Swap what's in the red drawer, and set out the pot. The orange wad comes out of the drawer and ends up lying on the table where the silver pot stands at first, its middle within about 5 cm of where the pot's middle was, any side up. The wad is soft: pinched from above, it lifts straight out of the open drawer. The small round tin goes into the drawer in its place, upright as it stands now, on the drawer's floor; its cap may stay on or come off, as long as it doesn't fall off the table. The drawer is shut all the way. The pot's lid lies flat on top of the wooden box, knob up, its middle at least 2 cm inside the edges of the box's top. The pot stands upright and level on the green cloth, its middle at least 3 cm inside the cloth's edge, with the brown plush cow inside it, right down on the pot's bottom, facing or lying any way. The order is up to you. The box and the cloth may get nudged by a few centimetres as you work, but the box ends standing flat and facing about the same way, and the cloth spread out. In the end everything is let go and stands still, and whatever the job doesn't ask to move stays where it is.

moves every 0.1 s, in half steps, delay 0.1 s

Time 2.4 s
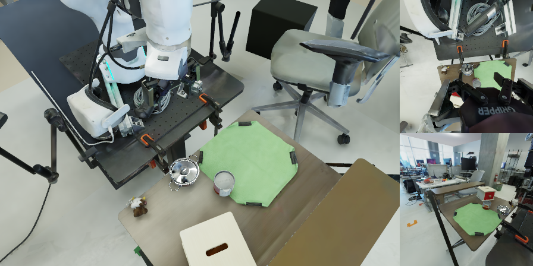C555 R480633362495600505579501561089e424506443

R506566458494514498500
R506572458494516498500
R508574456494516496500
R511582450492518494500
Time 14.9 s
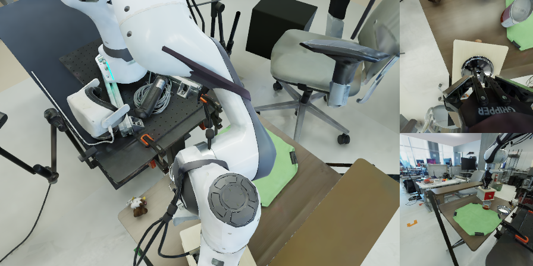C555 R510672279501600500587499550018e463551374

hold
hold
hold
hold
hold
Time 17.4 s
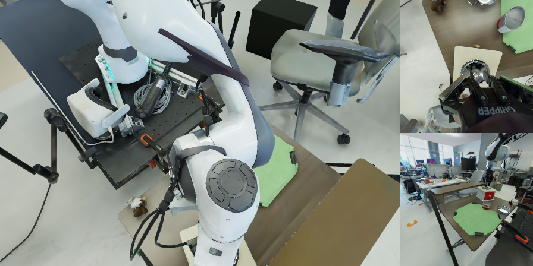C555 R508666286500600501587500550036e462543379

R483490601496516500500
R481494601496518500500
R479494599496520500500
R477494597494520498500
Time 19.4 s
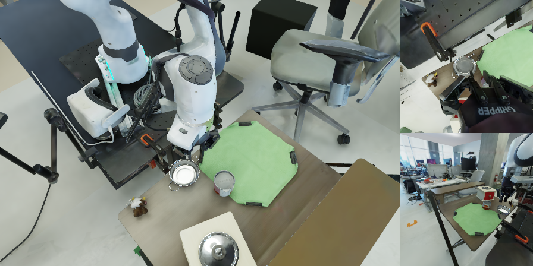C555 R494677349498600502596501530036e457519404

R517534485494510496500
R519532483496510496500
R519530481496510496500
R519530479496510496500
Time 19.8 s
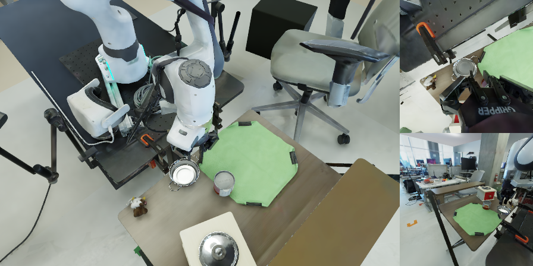C555 R493680350498600502595501530036e458521402

R519528477496510496500
R519522475496510496500
R521518475494510496500
R521514473494510496500
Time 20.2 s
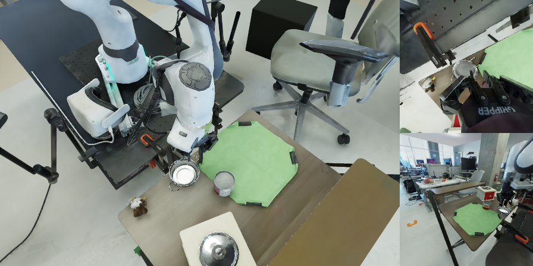C555 R493682351498600502595502530036e459522401

R523512473494510496500
R521510473496510496500
R521510473496510496500
R519510477496508496500
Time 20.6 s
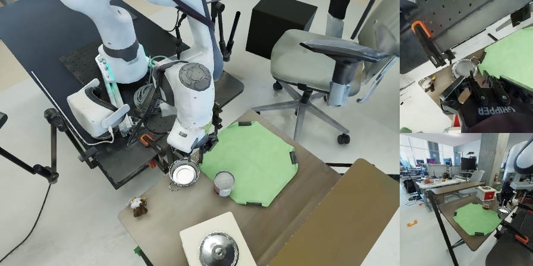C555 R494682350498600501596501529036e460522400

R515510483498506498500
R509508490
R504504496
hold
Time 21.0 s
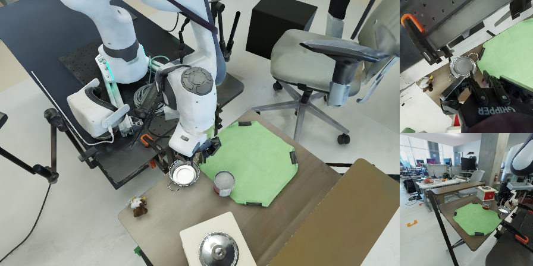C555 R496684347500600500597500526036e461524399

R500496502
R498494504
R498494504
R498494504
R498494504
R498494504
R498494502
R498494502
R496496502
R496496504
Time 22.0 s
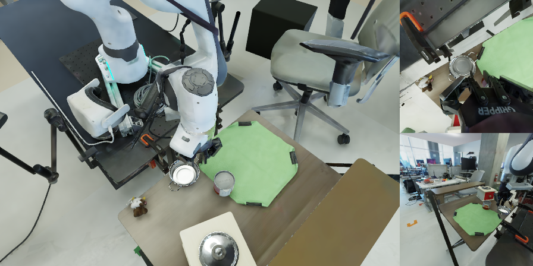C555 R496684347500600500597500526036e461524399

R496498504
R496498504
R496500504
R496500504
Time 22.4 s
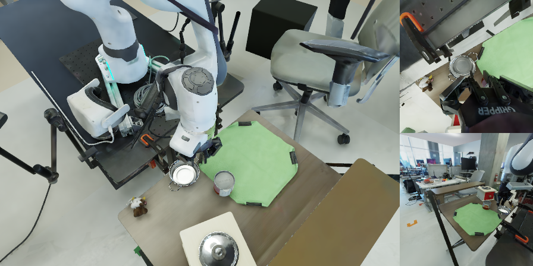C555 R496684347500600500597500526036e461524399

hold
hold
hold
hold
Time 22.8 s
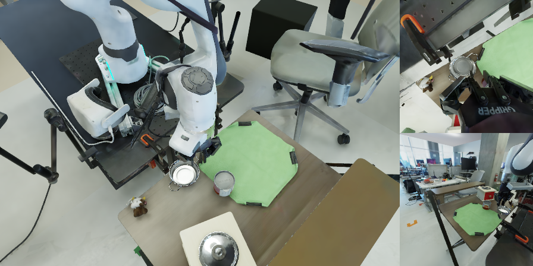C555 R496684348500600500597500526036e461524399

hold
R502518494
R505536490
R507552488
R507562486
R511566483
R513562481
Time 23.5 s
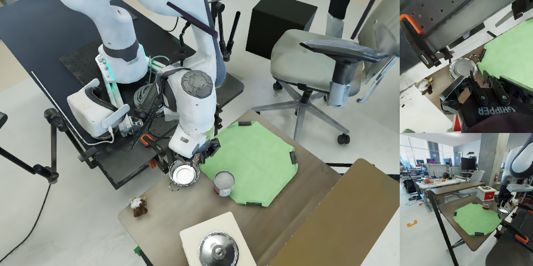C555 R495688348499600501597501525036e463527397

R515554481
R515546483
R513542487
R511538491
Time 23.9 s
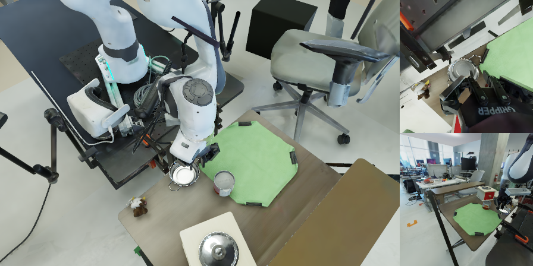C555 R495693348498600501597502525036e466530394

R508538492
R508536492
R509530490
R511526489
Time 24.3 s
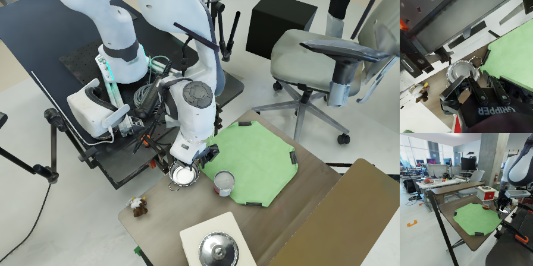C555 R495695349498600501597502525036e467531393

R511522487
R513518487
R513518487
R513518487
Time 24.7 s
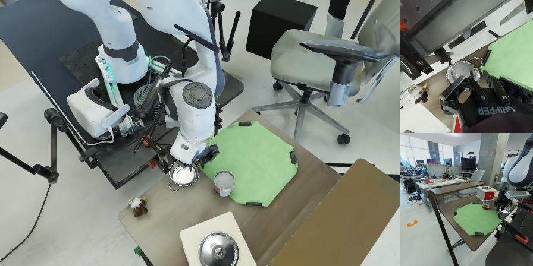C555 R495696348498600501597501525036e467532392

R509518488
R505516490
R502510494
R502504498
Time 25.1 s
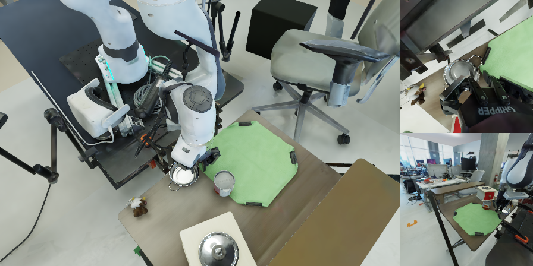C555 R496698347499600500597500525036e467534391

hold
R500494502
R500494502
R498494502
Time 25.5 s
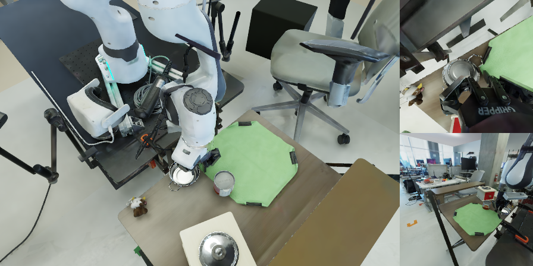C555 R496698347500600500597500526036e467535390

R498494502
R498494502
R498494502
R498494502
R498494502
R498494502
R496496504
R496498504
R496498506
R496500506
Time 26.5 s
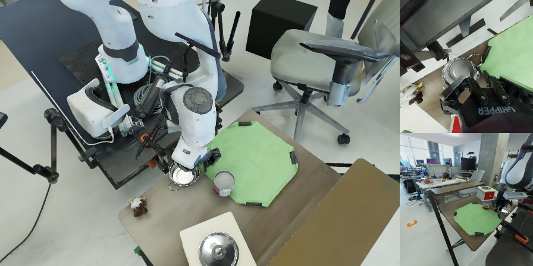C555 R496698346500600500597500526036e467534390

R496500504
hold
hold
hold
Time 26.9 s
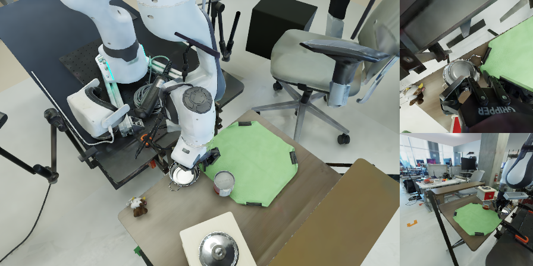C555 R496698347500600500597500526036e467534390

hold
R500500500500500500464
R500500500500500500464
R500500500500500500467
R500500500500500500476
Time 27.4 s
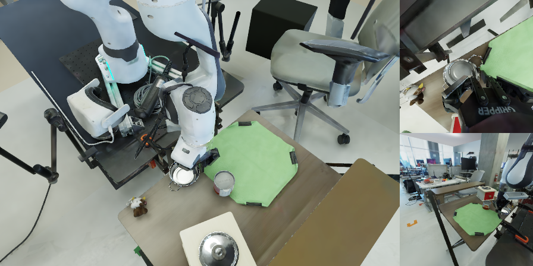C555 R496698347500600500597500526020e467534390

R500500500500500500485
R500500500500500500492
R500502502500500500493
R500502502500500500493
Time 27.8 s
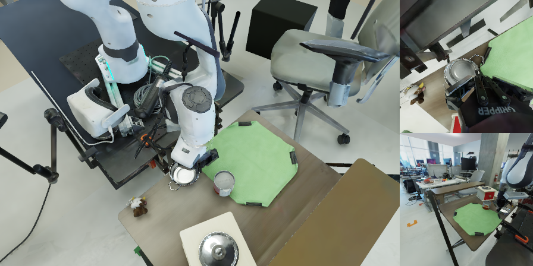C555 R496697347500600500597500526007e467533391

R500504502
R500502502
R500502502
R500502502
R508482498
R516460493
R531420488
R541384482
R559362489
R572352498
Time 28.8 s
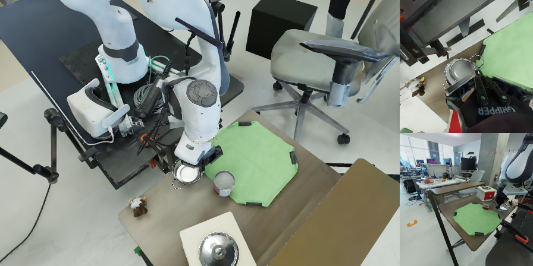C555 R501687345500600500596500528007e465528397

R579382520
R578414536
R572446546500506504493
R565472551500506504493
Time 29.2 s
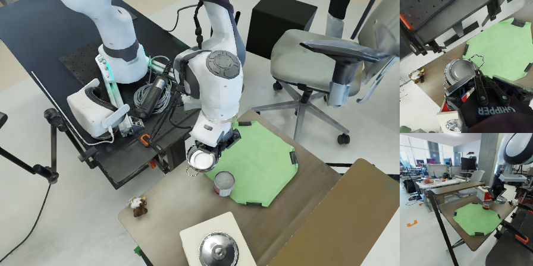C555 R514672351502600500596498528007e462520407

R563488551500504506493
R563494551500504506493
R565502551500504506493
R569510552498504504493
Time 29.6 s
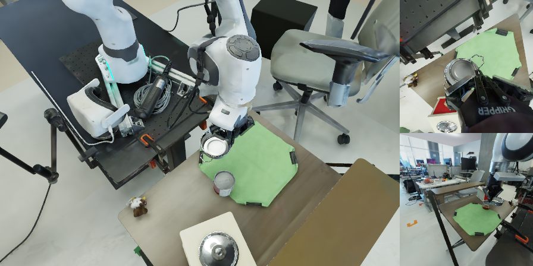C555 R523671361502600501596498528007e465520411

R572518548498504504493
R568540540498504504493
R566558534498504504493
R549552513496504504493
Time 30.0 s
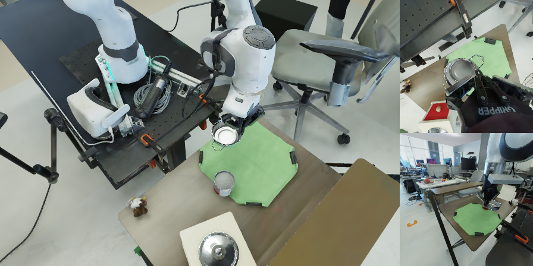C555 R531674371501600502596499528007e469521413

R544566502496506502493
R540572494494506500493
R535560490494504500493
R533562488496504500493
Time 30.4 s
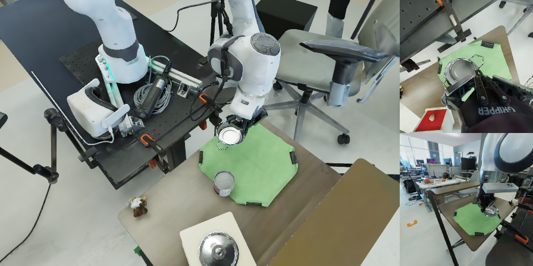C555 R534682374500600502596500527007e475526412

R531558488
R529554485
R527550485496504498493
R527538487496504498493
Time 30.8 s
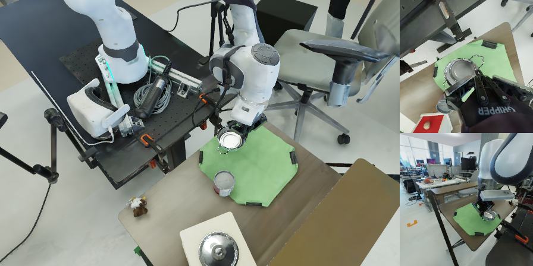C555 R535689375499600502596500528007e480531410

R525532487496504498493
R525528487496504498493
R523526487496504498493
R523528487496506498493
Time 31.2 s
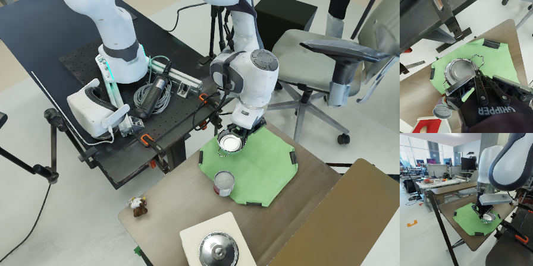C555 R535693375499600501596501528007e482533409

R523528487496506498493
R523528487
R523522489
R523518489
